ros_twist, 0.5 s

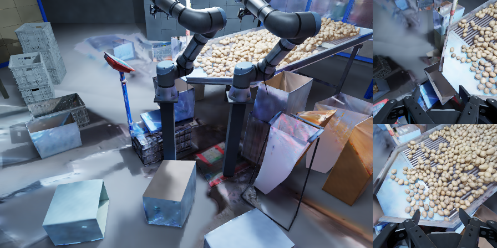R 374 -307 1189, 48 0 -88, 2 -100 1, 87. L 379 306 1203, 50 1 -87, 0 -100 -1, 88. Camera -1394 69 1517, 82 3 -57, 3 -100 0

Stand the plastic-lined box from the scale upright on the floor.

right_twist: {linear: {x: -0.097, y: -0.252, z: -0.001}, angular: {x: 0.00, y: 0.01, z: -0.71}}
right_gripper: {position: 0.087}
left_twist: {linear: {x: -0.097, y: 0.253, z: 0.000}, angular: {x: 0.00, y: 0.00, z: 0.72}}
left_gripper: {position: 0.088}
